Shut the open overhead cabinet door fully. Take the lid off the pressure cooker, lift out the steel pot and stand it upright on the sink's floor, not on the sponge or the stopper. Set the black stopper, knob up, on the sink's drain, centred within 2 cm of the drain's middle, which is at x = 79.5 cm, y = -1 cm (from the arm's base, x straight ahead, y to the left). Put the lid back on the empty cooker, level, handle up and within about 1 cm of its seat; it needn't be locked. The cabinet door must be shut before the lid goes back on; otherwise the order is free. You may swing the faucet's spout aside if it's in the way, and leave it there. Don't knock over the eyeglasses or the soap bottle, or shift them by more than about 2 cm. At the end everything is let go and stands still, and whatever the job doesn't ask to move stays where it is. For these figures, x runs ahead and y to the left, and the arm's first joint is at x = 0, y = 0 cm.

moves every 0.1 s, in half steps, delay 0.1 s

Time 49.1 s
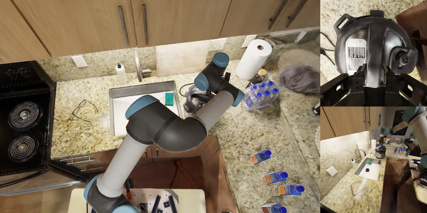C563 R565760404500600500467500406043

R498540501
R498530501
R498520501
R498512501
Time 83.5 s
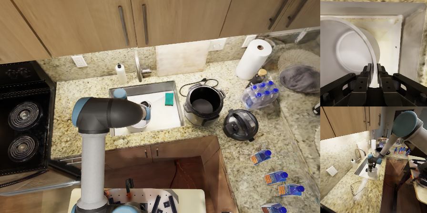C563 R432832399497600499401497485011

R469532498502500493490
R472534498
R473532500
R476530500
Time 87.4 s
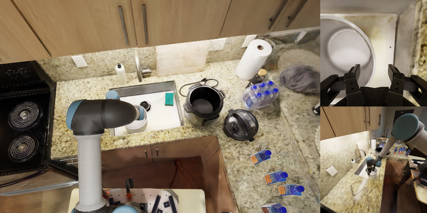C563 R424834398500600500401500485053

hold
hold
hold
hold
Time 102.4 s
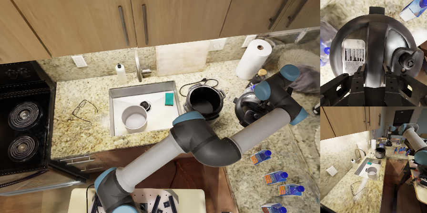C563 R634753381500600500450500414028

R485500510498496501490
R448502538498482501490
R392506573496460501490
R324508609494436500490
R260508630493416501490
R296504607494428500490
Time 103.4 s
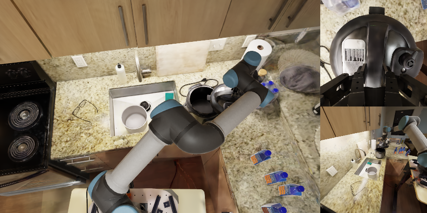C563 R591756402500600495499495400028

R293508537494436500490
R325506525496446501490
R373502515497462500490
R419500507499476498490
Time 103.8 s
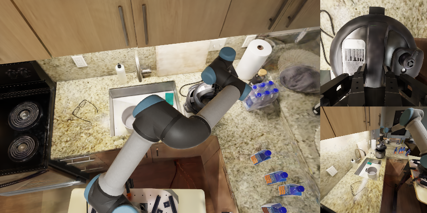C563 R569758407501600493523493403028

R456496504500486500490
R477496501500492500490
R487494501
R492494499
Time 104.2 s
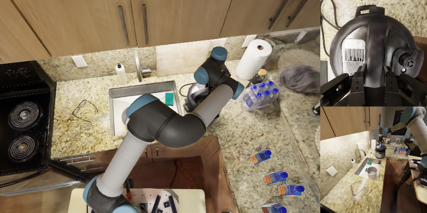C563 R564758407501600493528493404028

R493494501
R496496501
hold
hold
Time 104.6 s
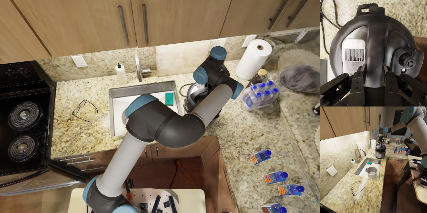C563 R563758407502600493529493405028

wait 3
R503508500
R501514502
R501520502
R500524500
R500522500
R500522494
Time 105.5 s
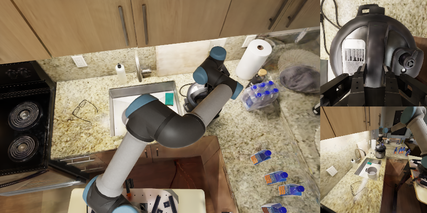C563 R564759407502600494529493404028

R501522492
R502522490
R502522487
R504520489
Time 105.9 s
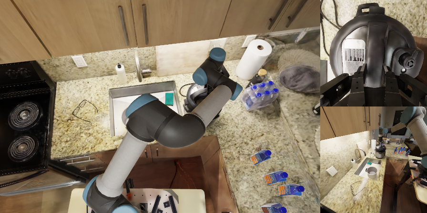C563 R563760407502600494529493404028

R504518489
R504516489500502500490
R504516489503502500490
R505514490
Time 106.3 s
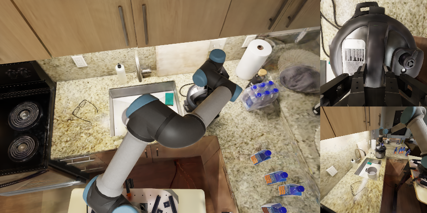C563 R564762406502600494529493404028

R503512492504500502490
R503510492
R503508492505500503490
R503508492
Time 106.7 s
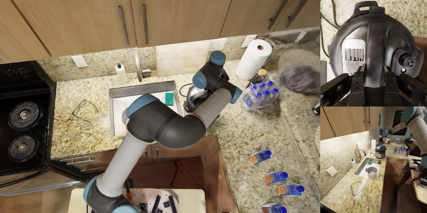C563 R564763405502600495529495404028

R503508492505500503490
R503508492507500502490
R503508492507500502490
R502508493
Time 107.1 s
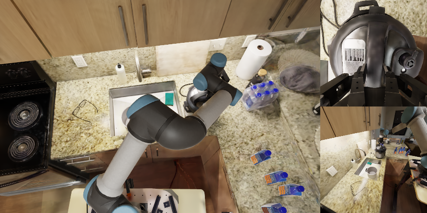C563 R564764405501600498529498404028

R503506495
R503504495
R502504496
R503502497
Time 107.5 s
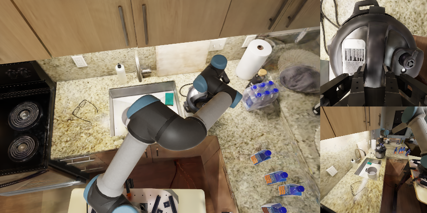C563 R564765404500600499529499404028

R503502497
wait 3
R502502499
R502504499
R502504499
R500504497500500500532
R500504497500500500532
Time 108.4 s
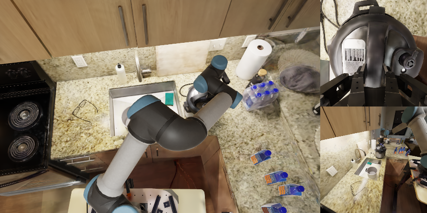C563 R564765404500600500529500404028

R500504497500500500532
R500502500500500500532
R500502500500500500526
R498502501500500500511
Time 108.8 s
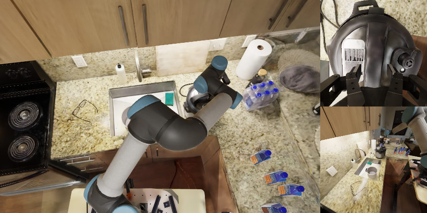C563 R565765404500600500529500404060

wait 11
R501468502
R503392503
R501316502
R500292500
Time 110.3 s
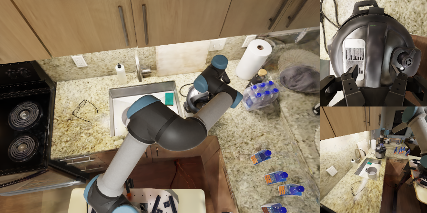C563 R564759404500600499529500404060

R500326500
R499380498
R500428500
R503458500
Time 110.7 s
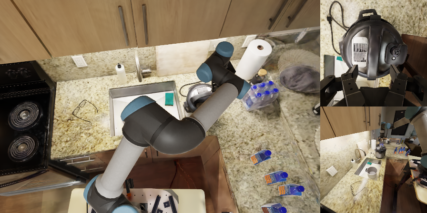C563 R564741404500600499529499404060

R503474500
R503480500
R503486500
R503490500
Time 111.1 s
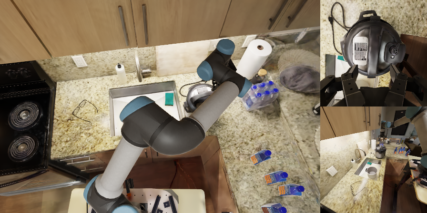C563 R564738404500600500529500404060

R501496502
hold
hold
hold
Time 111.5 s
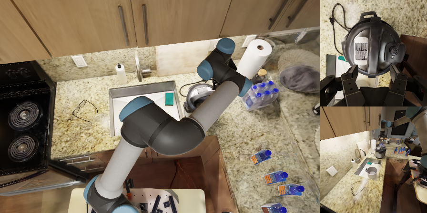C563 R564737404500600500529500404060

hold
hold
hold
hold
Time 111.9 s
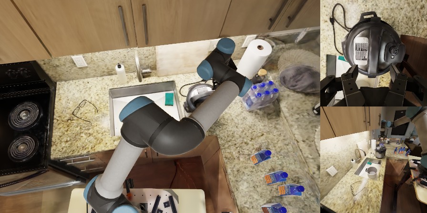C563 R564737404500600500529500404060

hold
hold
hold
hold
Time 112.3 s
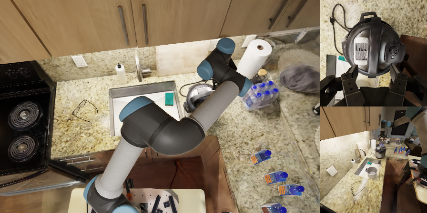C563 R564737404500600500529500404060

hold
hold
hold
hold
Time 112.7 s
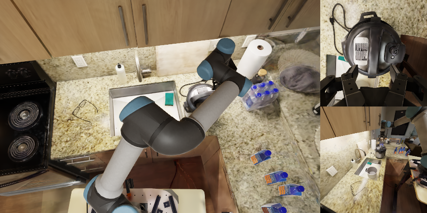C563 R564738404500600500529500404060

done
